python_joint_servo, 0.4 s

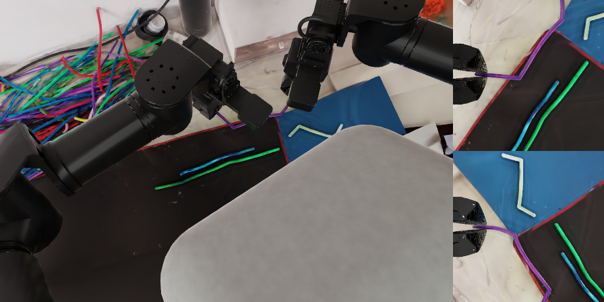R joints -39 -49 59 -100 28 -13 83, 353 -190 36, -14 10 -99, 57 82 0, 5. L joints -57 21 -85 -92 -31 16 -82, 374 -13 31, -6 -3 -100, -54 84 1, 4. Camera 151 35 868, 15 -5 -99, -32 -95 0
right.servo_j([-0.681, -0.850, 1.034, -1.738, 0.482, -0.230, 1.456])
right.gripper.move(0.005)
left.servo_j([-0.989, 0.374, -1.491, -1.610, -0.538, 0.288, -1.430])
left.gripper.move(0.004)

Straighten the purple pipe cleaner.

right.servo_j([-0.494, -0.827, 0.991, -2.046, 0.581, 0.408, 1.469])
right.gripper.move(0.000)
left.servo_j([-0.797, 0.616, -1.410, -2.000, -0.645, 0.867, -1.460])
left.gripper.move(0.000)
